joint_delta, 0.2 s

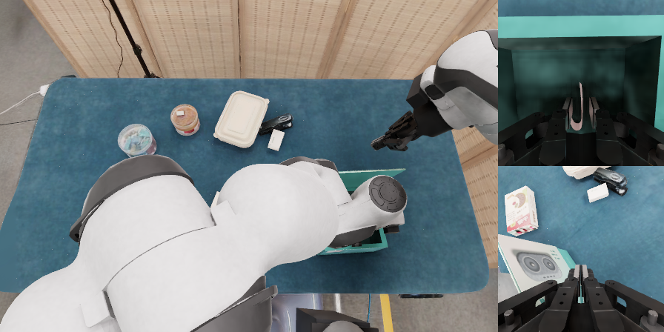R joints -9 -1 -6 -129 28 114 -134, 476 -282 236, -6 47 -88, 85 -45 -29, 1. L joints -42 31 -15 -121 12 155 -27, 314 -257 33, 1 -9 -100, -99 -12 0, 22. Camera 148 10 847, 37 2 -93, 8 -100 1

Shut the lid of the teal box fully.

R500500500500500500500499 L526428472480470448522499
